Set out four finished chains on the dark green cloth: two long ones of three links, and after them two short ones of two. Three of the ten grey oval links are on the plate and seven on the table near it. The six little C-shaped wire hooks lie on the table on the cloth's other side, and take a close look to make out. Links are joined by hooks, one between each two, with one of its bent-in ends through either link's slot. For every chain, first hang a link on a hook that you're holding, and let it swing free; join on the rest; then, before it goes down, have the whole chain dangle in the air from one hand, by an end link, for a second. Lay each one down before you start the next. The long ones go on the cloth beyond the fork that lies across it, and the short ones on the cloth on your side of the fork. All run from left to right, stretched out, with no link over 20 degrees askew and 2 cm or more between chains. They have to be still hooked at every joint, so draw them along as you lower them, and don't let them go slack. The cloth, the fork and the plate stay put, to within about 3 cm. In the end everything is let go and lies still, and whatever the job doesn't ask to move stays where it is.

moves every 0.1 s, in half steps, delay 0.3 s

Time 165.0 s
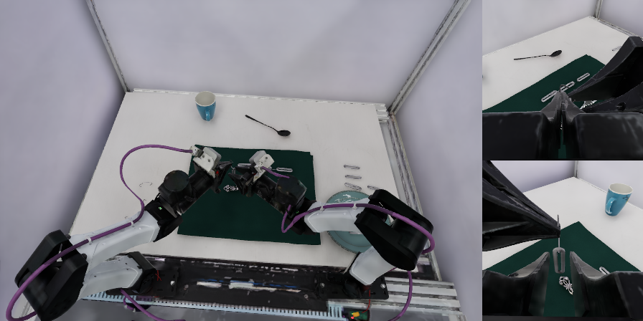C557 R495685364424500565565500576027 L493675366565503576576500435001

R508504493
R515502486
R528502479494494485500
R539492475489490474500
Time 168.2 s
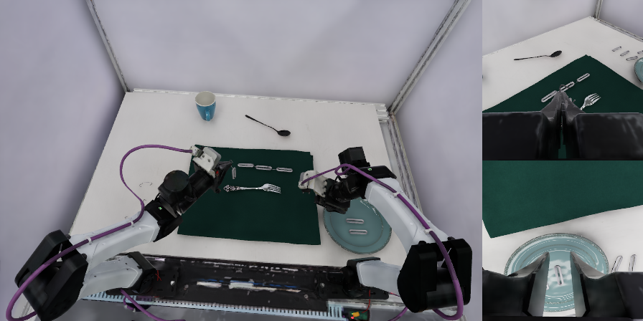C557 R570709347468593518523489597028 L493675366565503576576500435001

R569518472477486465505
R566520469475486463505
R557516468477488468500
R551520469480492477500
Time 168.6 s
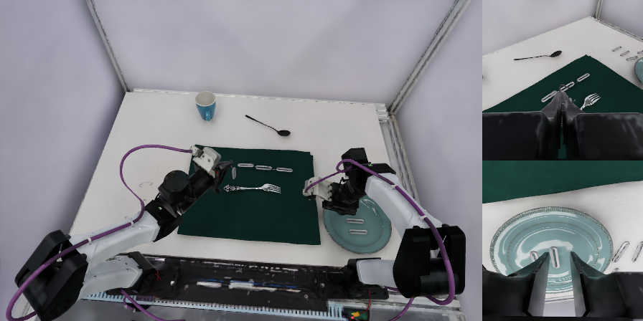C557 R581713346485598510514492599029 L493675366565503576576500435001

R543522470485494486500
R539526469486498492500
R530528470488498493500
R522522474489496494500
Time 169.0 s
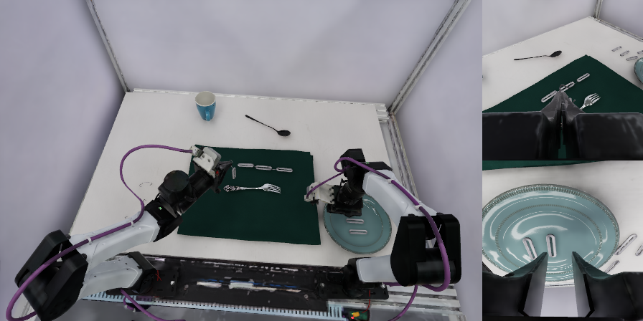C557 R588716345496600505509496599032 L493675366565503576576500435001

R518518476488496496500
R517516478488498496500
R518516476490498497500
R518516473488498499500
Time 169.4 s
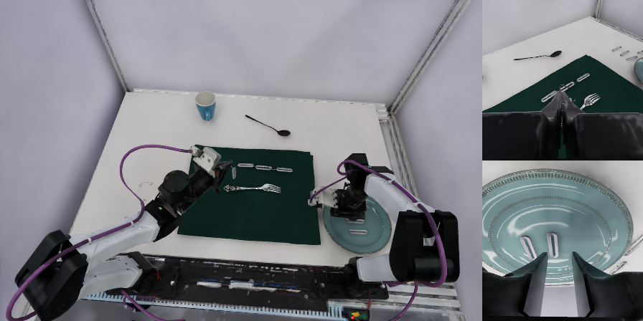C557 R591720344498600503508497600032 L493675366565503576576500435001

R515512474488498499500
R511506476488500499500
R505504476488500499500
R503502472488500499500
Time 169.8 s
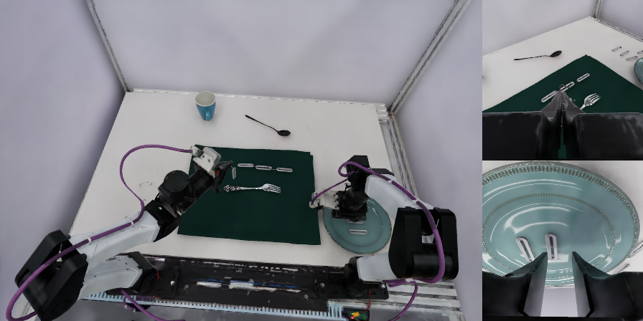C557 R593722344499600503508497600032 L493675366565503576576500435001

R503502472487500500500
R503502470487500500500
R502502471487500500500
R501502473487500500500
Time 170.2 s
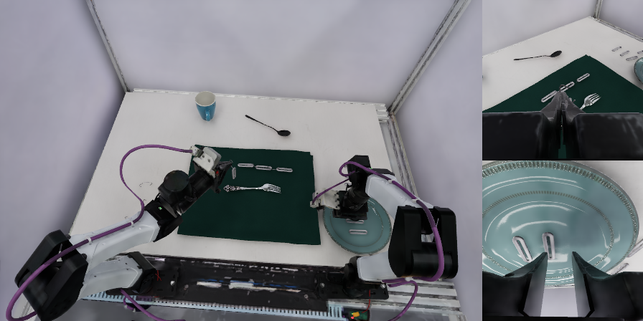C557 R594723345500600504507496600032 L493675366565503576576500435001

R501502478490500500500
R501500486493500500500
R500500493
hold
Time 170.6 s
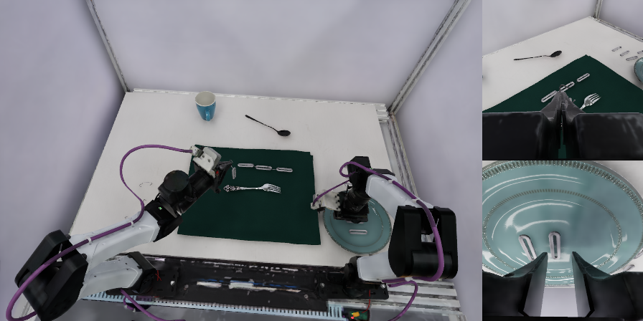C557 R594723342500600500507500600032 L493675366565503576576500435001

hold
hold
R499500504
R499500504
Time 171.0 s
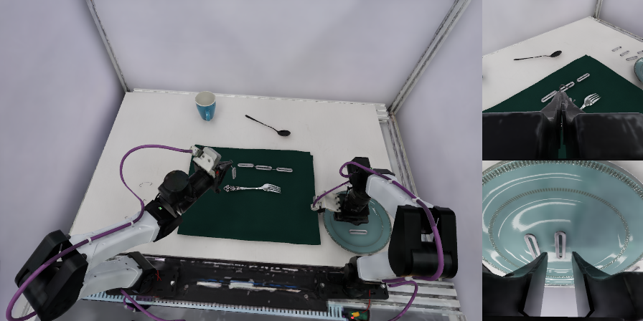C557 R594723341500600498507502600032 L493675366565503576576500435001

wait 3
R499506502502498501500
R497514500502496501500
R497520500
R498522503
R498520509
R499516512506498499500
R499510512506498499500
R499506512506498499500
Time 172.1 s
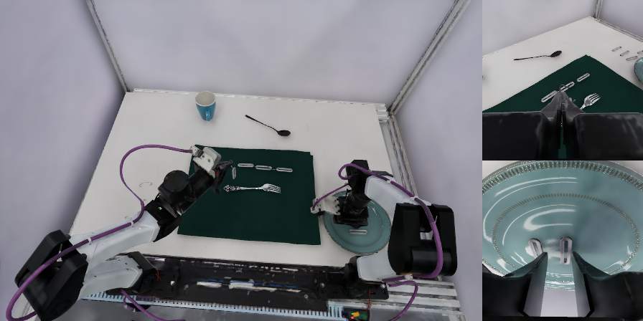C557 R594726340500600496507504600032 L493675366565503576576500435001

R499504512506498499494
R500504510504498501494
R498504509504498501488
R500502507503498500488
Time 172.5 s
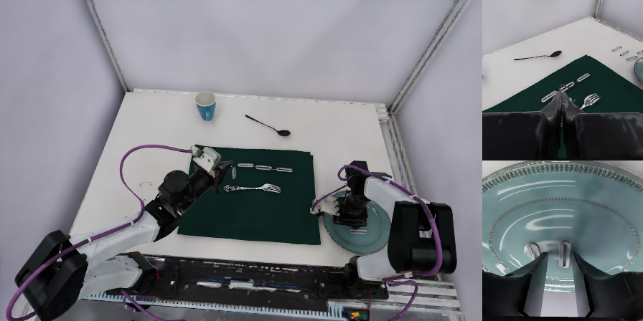C557 R594727340500600497507503600031 L493675366565503576576500435001

R499502504502498501488
R498502499500500500490
R498502496499500502492
R499502494497500500493
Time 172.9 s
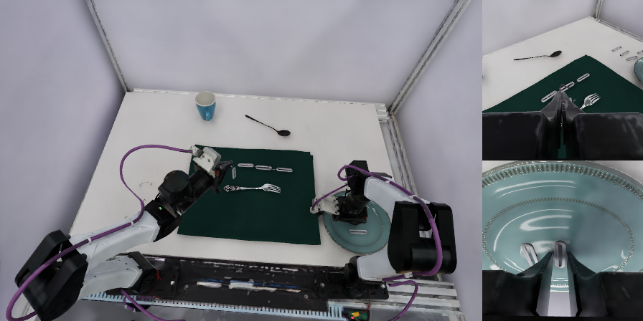C557 R594727342500600499506501600017 L493675366565503576576500435001

R499502494497500500495
R499502494497500500495
R499492494497500500504
R499482494
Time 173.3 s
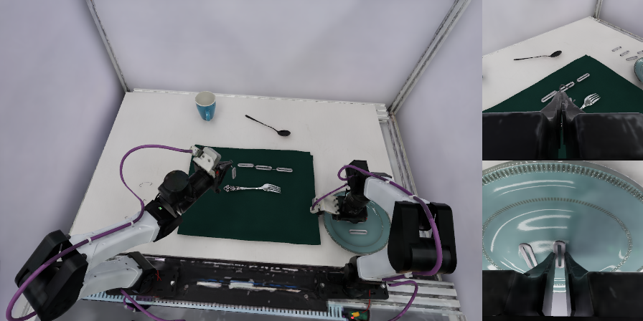C557 R594727342500600499506501600012 L493675366565503576576500435001

R499462494
R500442497
R491418506508508513500
R482402517518514526500
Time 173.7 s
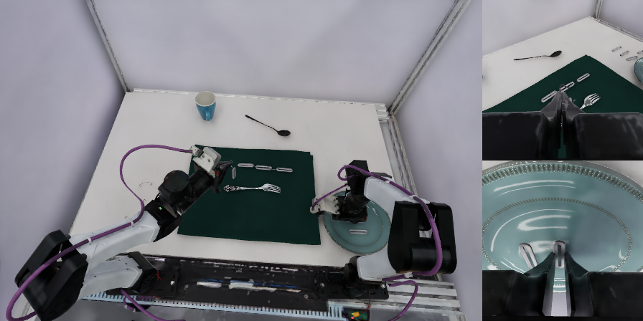C557 R594727341500600498506502600012 L493675366565503576576500435001

R460396517523520540500
R440396513522524547500
R412398511519524552500
R392396514519526554500
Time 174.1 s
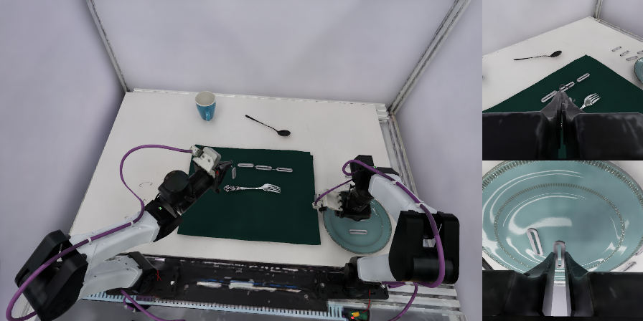C557 R593716342494600503510498599012 L493675366565503576576500435001

R374396517519528554500
R360394519521528556500
R368404518519528552500
R382412521515528546500
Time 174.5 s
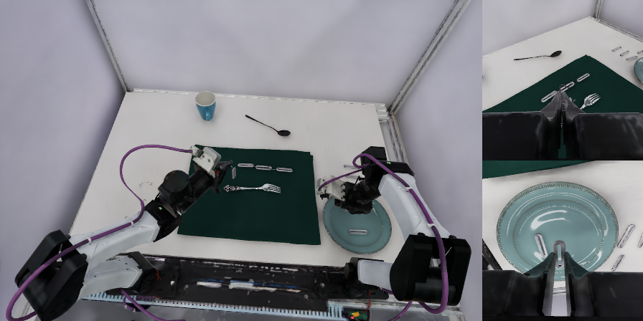C557 R584706343476597511519494598012 L493675366565503576576500435001

R394418528516526542500
R420430532516522535500
R419428537520520533500
R417424540522520534500
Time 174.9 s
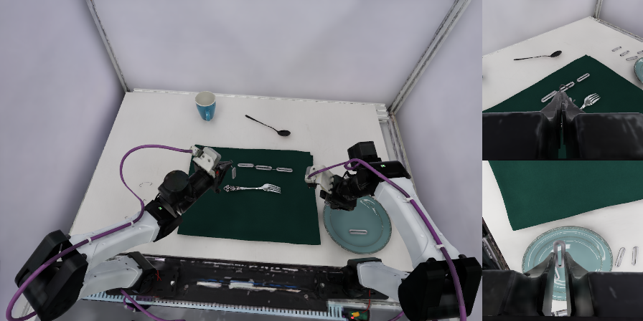C557 R566696343460590518529494596012 L493675366565503576576500435001

R402416544525520537500
R419422541524516531500
R419420544525520534500
R418416548526522535500
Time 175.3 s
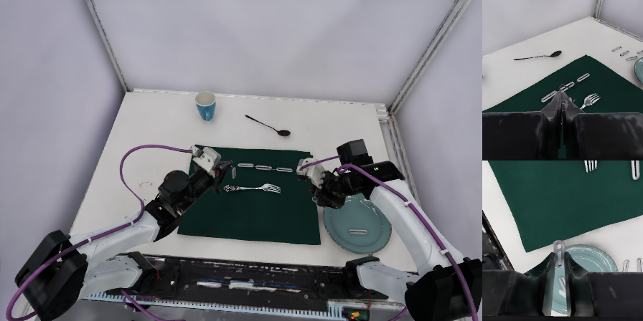C557 R554692344452585523537496593012 L493675366565503576576500435001

R404410550528522536500
R419416547527518531500
R420412550527520533500
R416412554528522536500
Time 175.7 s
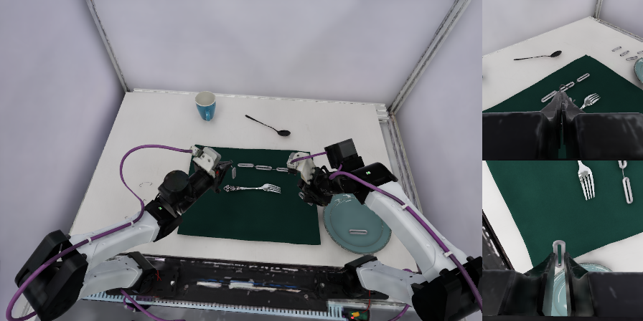C557 R544688345446579528543497590012 L493675366565503576576500435001

R402408556530524540500
R417414550526518535500
R416412554527520538500
R414410558527522541500
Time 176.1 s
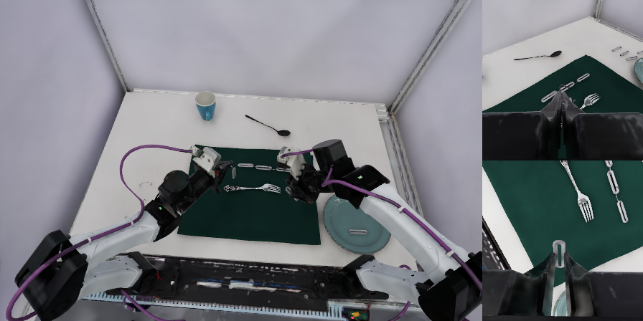C557 R535685347442574535548496588012 L493675366565503576576500435001

R398402558530524543500
R413406549528518539500
R413404555529522545500
R413396559531524549500
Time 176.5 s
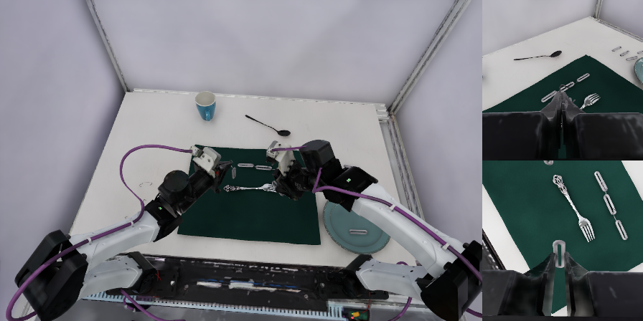C557 R525682350438567541553497585012 L493675366565503576576500435001

R405396559531526551500
R406404554527518543500
R422408554522516537500
R436410555520512530500
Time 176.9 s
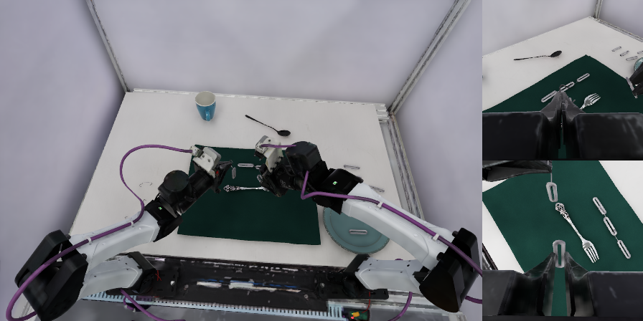C557 R514679353435558549559497581012 L493675366565503576576500435001

R444404548519510527500
R448404539519508527500
R455410533518506526500
R459416531518506523500
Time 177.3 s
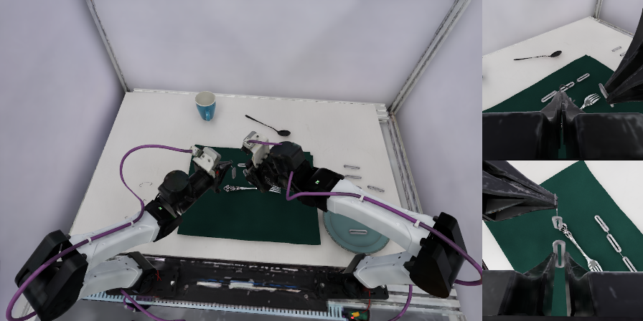C557 R505678358434553554563499578012 L493675366565503576576500435001

R461418531518504523500
R460418530518504523500
R461418528518504523500
R465418526518504523500
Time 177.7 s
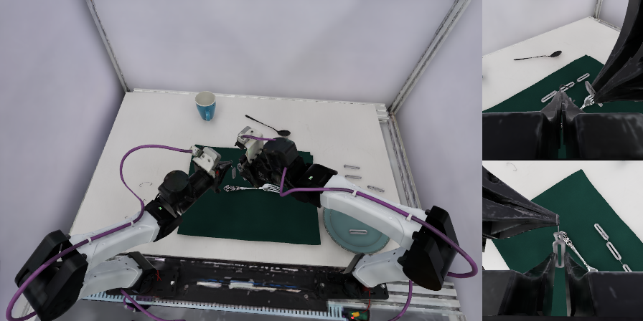C557 R501676360434551555564498577012 L493675366565503576576500435001

R470418523518504523500
R474418521515504524500
R477418520515504524500
R477420520515504524500
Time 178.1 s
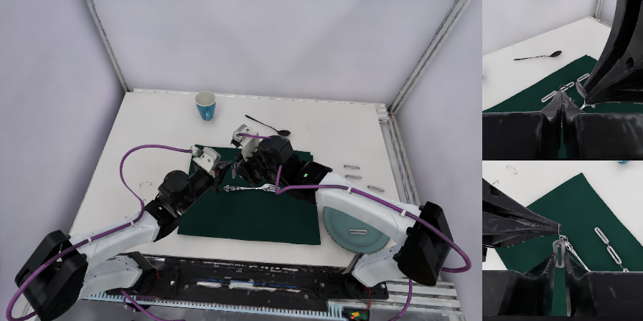C557 R499676361434551555563498577012 L493675366565503576576500435001

R478424519516504522500
R480432517514504521500
R486448512511502516500
R492466507507502510500
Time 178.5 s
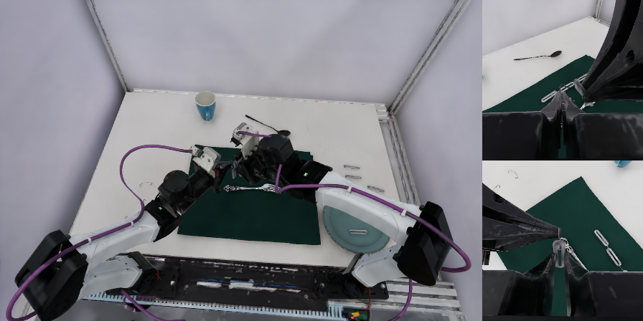C557 R498674362433549556564499577012 L493675366565503576576500435001

R498482503504500505500
R501494498
R502498497
R502498497
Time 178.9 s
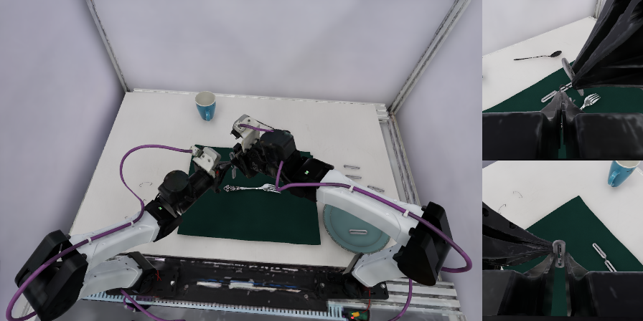C557 R495667364431540560565500576012 L493675366565503576576500435001

R502500497
R502500497
R502500497
hold
R501504498
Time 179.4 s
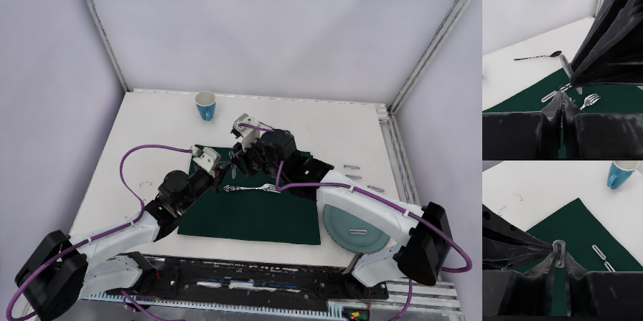C557 R495666364430540560565500576012 L493675366565503576576500435001

R501506498
R501506498
R501506498
R501506498
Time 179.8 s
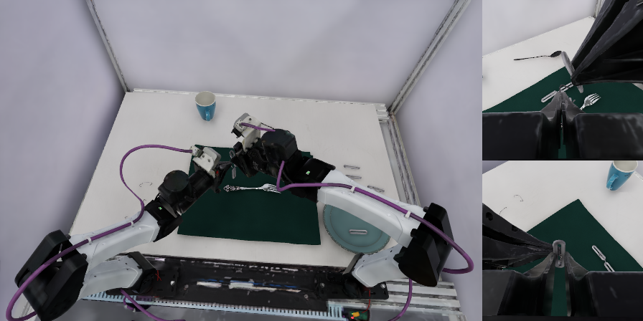C557 R495666364430539560565500576012 L493675366565502576576500435001

R501506498
R501506498
R501506498
R501506498
R500510500
R499514502
R499516502
R498518503
R492516507
R489516512
R486514512
R482512517
R478504519
R478494519
R482492517
R489496512
R491500508
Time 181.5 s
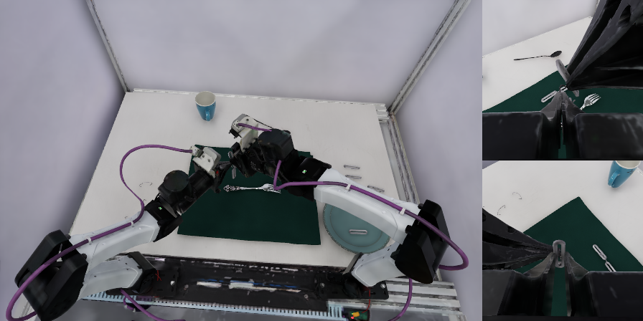C557 R494667365431541559565500576012 L493675366565502576576500435001

R491502508
R491502508
R491502508
R495500506
R498496503
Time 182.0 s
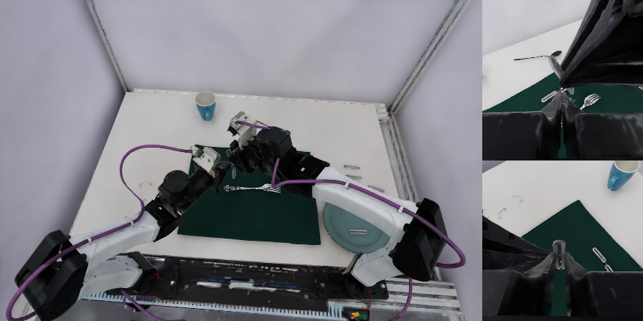C557 R493667366431541560565500576012 L493675366565502576576500435001

R499494502
R497494500
R499494502
R499494502
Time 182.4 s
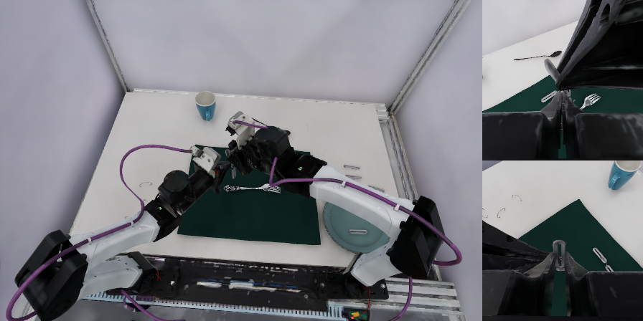C557 R492667367431541559565500576012 L493675366565503576576500435001

R499494502
R497494500
R499496502
R499496502
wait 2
R499492502
R498486503
R495482504
R494484505
hold
L500506500
L501506498499500502514
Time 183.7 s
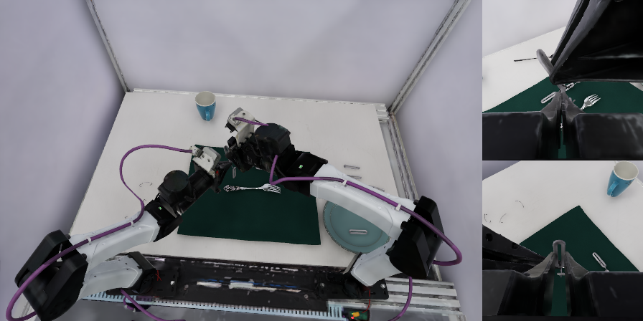C557 R491664367430538560565500576012 L493674366565502576576500435001

L501506498499500502510
L501506498499500502508
R502510497 L501506498
R505514496 L501506498
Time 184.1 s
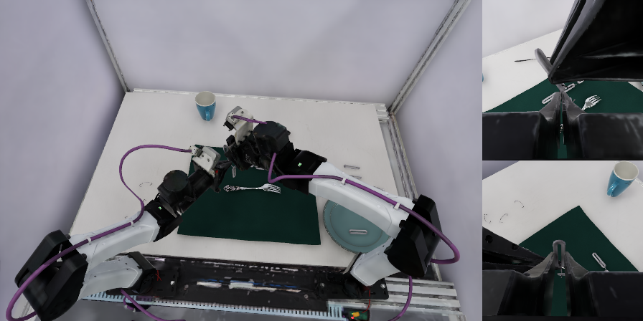C557 R491663368430539560565500576012 L493674366564501577577500436007

R505514496 L501506498
R505514496 L493506490
R504514495 L483506480
R502512497 L473504472
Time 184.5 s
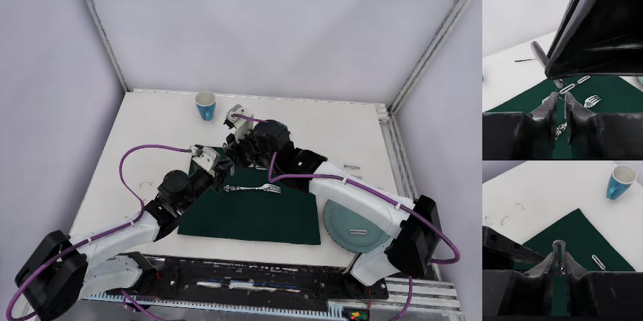C557 R491662368429538560565500576012 L493674366564501577577500436011

R504510498 L468508466
R503508500 L465524466490506517500
R503508500 L461538468482514534500
R501506498 L455548473477520548500
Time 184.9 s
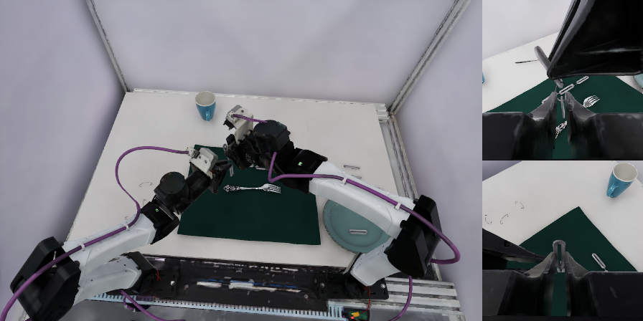C557 R491663368430539560565500576012 L492671364565499576576500435011

R501506498 L448544479476524555500
R501506498 L446548482475528556500
R502506501 L443562479474532558500
R502504501 L437570480471534558500
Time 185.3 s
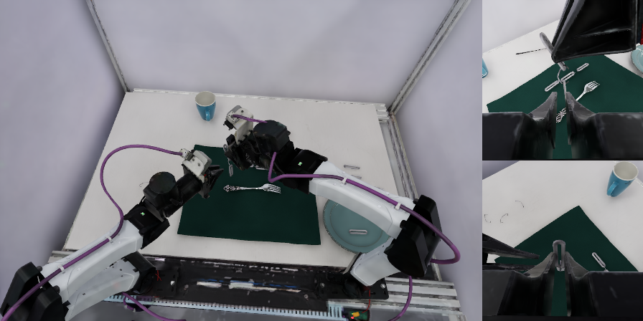C557 R491663368430540559565500576012 L486672360567510573573505432011

L433574482469534557500
L431574485471536555504
L427574487472538554500
L426574489473538552500
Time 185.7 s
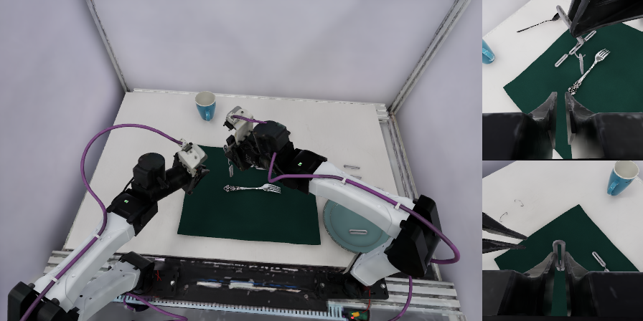C557 R491664367430540559565500576012 L474677361567537564563516424011

L425570493474538548500
L448554486481532536500
L446550489480532533500
L443548492482532534500
